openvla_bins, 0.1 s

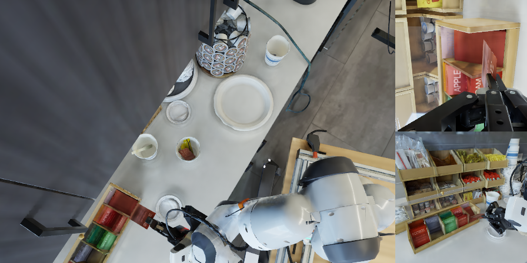R -157 294 1238, -77 -27 58, 44 45 78, 1. Camera 1389, 0 -23 -97

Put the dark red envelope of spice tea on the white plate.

128 128 128 128 128 128 1
